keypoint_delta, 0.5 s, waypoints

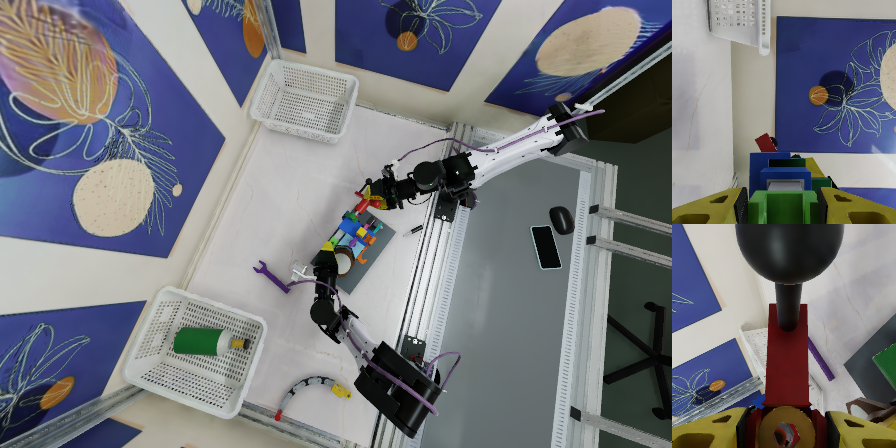R 95 695 240, -90 41 -13, 43 86 -28, 28. L -25 695 100, 7 0 100, -3 -100 0, 28. Camera 847, -1 97 23, 100 1 0

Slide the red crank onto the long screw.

R506502509511516481486468496 L501500504506526499504470499
